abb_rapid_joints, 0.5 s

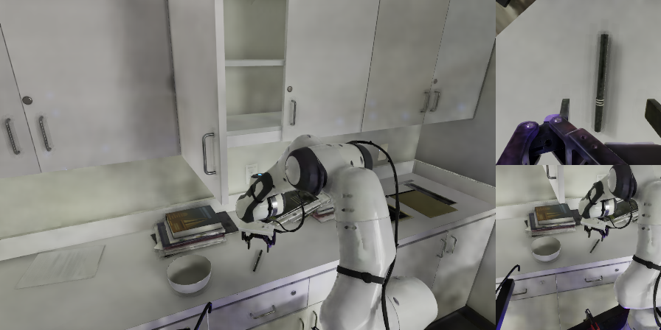R joints -20 27 3 -115 -3 143 38, 582 -182 62, 0 -1 -100, 81 59 0, 78. Camera -178 493 837, 73 -59 -36, -63 -78 0
MoveAbsJ [-20.3,26.9,2.9,-115.1,-3.3,143.2,37.8], vmax, fine, tool0;
g_MoveTo 78.3;

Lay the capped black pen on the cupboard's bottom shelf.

MoveAbsJ [-20.2,28.9,2.8,-114.9,-2.7,145.3,38.8], vmax, fine, tool0;
g_MoveTo 78.7;
